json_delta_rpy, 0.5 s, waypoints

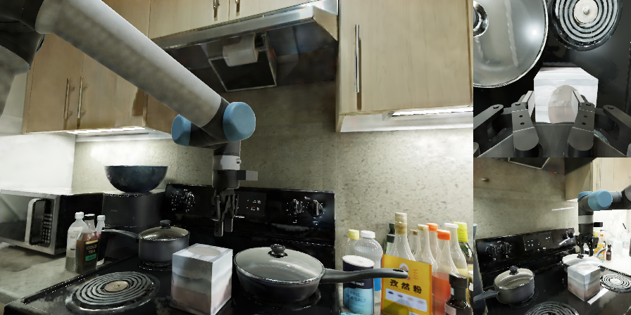R 494 -214 180, -1 0 -100, -98 21 1, 48. Camera -123 -373 320, 98 21 8, 20 -98 3

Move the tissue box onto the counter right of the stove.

{"arm": {"position": {"x": -54.2, "y": 59.6, "z": -10.2}, "rotation": {"roll": -0.3, "pitch": -0.4, "yaw": 0.6}}}
